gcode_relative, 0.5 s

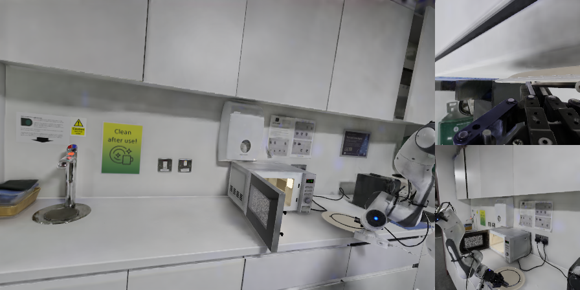R 410 -350 30, 41 -82 -41, 89 45 0, 6. Camera -113 967 491, 86 -51 -10, -50 -86 11

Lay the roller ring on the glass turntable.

G91 G1 X-0.3 Y0.3 Z0.0 A0.0 B0.0 C0.0 S0.5
